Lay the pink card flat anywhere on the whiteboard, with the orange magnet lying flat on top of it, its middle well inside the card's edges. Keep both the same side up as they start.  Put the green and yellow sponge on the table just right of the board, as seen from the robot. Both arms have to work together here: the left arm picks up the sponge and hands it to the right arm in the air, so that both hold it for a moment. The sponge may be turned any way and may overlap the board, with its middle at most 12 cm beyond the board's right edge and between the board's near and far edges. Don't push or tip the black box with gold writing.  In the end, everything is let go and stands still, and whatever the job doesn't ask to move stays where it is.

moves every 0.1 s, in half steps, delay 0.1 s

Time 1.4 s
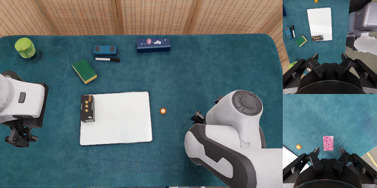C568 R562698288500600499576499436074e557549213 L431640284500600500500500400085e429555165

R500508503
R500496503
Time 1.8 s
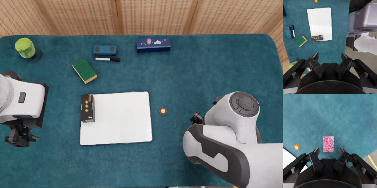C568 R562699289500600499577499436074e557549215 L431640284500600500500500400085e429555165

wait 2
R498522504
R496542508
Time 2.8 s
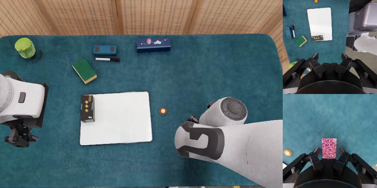C568 R561713290500600499576500435074e554556232 L431640284500600500500500400085e429555165

R501510502
R502504503
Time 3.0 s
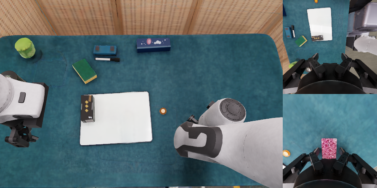C568 R561714290500600499576500435074e554556233 L431640284500600500500500400085e429555165

hold
hold
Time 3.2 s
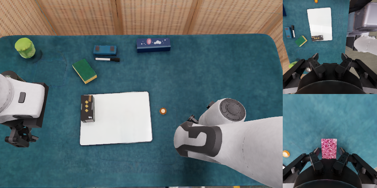C568 R561714290500600499576500435074e554556233 L431640284500600500500500400085e429555165

hold
hold
R500498500500500500460
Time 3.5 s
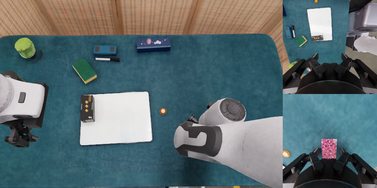C568 R561714290500600499576500435074e554556233 L431640284500600500500500400085e429555165

R500498500500500500460
R498498501500500500460
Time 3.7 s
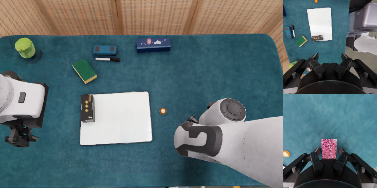C568 R561714290500600499576500435061e554556233 L431640284500600500500500400085e429555165

R500498500500500500460
R497502500499498498460
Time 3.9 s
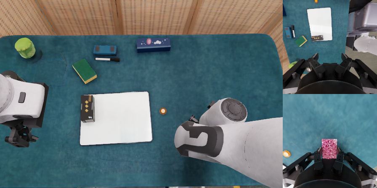C568 R561714290499600500576500435052e554556232 L431640284500600500500500400085e429555165

R500502500499500498460
R500502500500500500460
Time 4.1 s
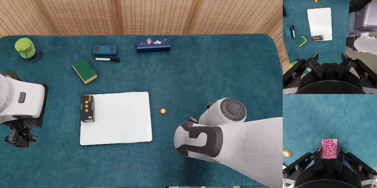C568 R561714290500600499576500435052e554556232 L431640284500600500500500400085e429555165

hold
R500490500
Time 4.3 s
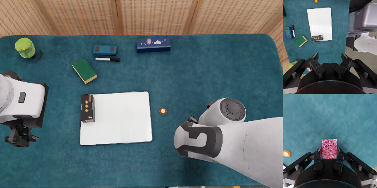C568 R561714290499600499576500435053e554556232 L431640284500600500500500400085e429555165

R500480500
R497464500
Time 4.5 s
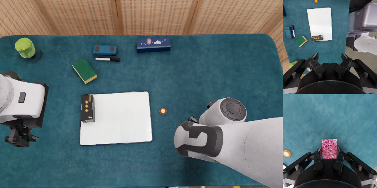C568 R561712290499600500576500435053e554555231 L431640284500600500500500400085e429555165

R496454498
R477444502
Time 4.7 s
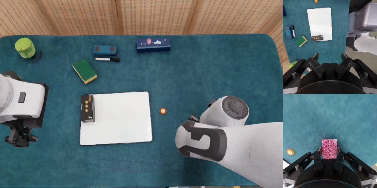C568 R561708291499600500576500435053e554553226 L431640284500600500500500400085e429555165

R460436506
R422450514
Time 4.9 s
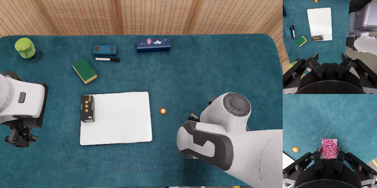C568 R557702292499600500576500435053e554551220 L431640284500600500500500400085e429555165

R399470520
R382492528
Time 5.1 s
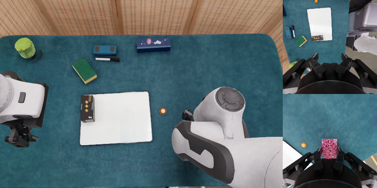C568 R547698293499600500576501435053e553550218 L431640284500600500500500400085e429555165

R383498529
R386498530
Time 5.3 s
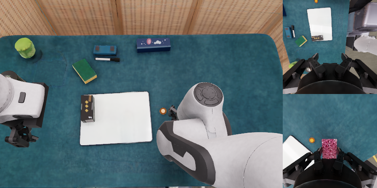C568 R534698296499600500576500435053e550551220 L431640284500600500500500400085e429555165

R386498530
R383498529
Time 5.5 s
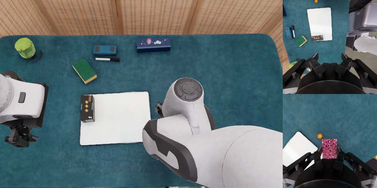C568 R522697299499600500576501435053e546552223 L431640284500600500500500400085e429555165

R386498530
R392510528
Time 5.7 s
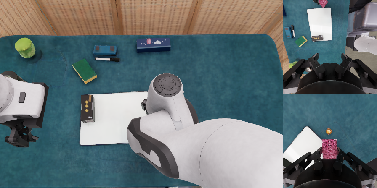C568 R510697302499600500576501435053e542554226 L431640284500600500500500400085e429555165

R398522529
R432544522
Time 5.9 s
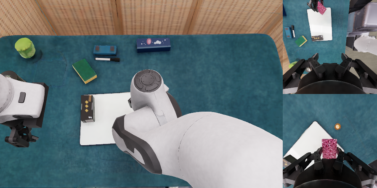C568 R498699305499600500576500435053e538557230 L431640284500600500500500400085e429555165

R459558515
R490550507
